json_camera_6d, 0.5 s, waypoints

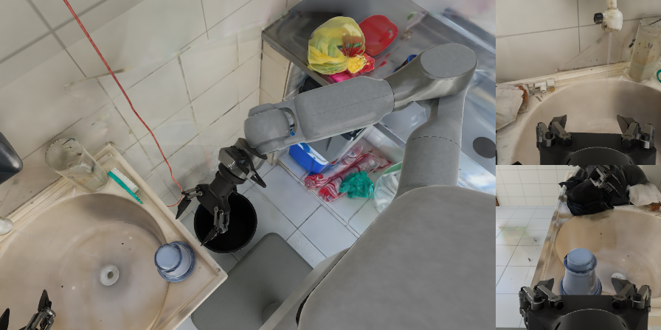R -136 154 740, -57 76 31, -71 -64 27, 89. L -473 294 672, -39 -44 81, 88 -43 18, 79. Camera 871, 0 -39 -92
{"right": {"position": [-0.136, 0.154, 0.740], "rotation": [-0.407, 0.063, -0.911, -0.714, -0.644, 0.275], "gripper": 0.089}, "left": {"position": [-0.473, 0.294, 0.672], "rotation": [-0.270, -0.787, -0.555, 0.882, -0.433, 0.185], "gripper": 0.079}}

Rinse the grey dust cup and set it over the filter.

{"right": {"position": [-0.146, 0.170, 0.746], "rotation": [-0.406, 0.064, -0.912, -0.716, -0.642, 0.274], "gripper": 0.089}, "left": {"position": [-0.473, 0.294, 0.672], "rotation": [-0.270, -0.787, -0.555, 0.882, -0.433, 0.185], "gripper": 0.080}}
